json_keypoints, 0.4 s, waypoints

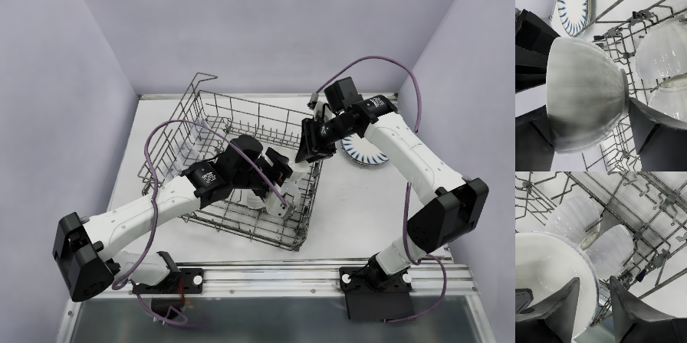R 297 -88 225, 19 54 -82, 22 -84 -50, 34. L 246 -21 240, 25 -79 -56, -47 40 -78, 62. Camera -111 43 856, 50 0 -87, -1 -100 0
{"right": {"points": [273.9, -153.2, 323.5, 291.0, -65.7, 238.8, 302.6, -110.6, 211.8]}, "left": {"points": [215.4, 73.8, 306.6, 226.3, -4.6, 207.4, 265.3, -37.6, 272.0]}}

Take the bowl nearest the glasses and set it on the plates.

{"right": {"points": [271.4, -153.8, 320.4, 291.4, -74.6, 230.7, 299.0, -105.0, 212.7]}, "left": {"points": [214.9, 74.2, 306.2, 234.5, -12.2, 222.6, 254.8, -29.1, 255.4]}}
